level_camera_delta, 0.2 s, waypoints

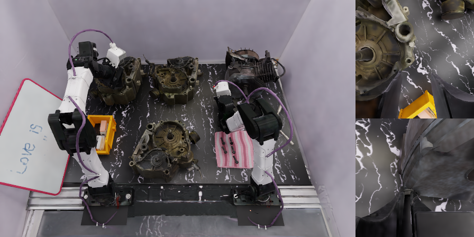R 251 916 673, 17 24 96, 91 -41 -6, 10. L -270 749 635, 42 74 52, 77 0 -63, 40. Camera 949, 0 86 51, 100 0 0

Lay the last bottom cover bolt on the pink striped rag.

R499500493501501499490 L500500500500500500501
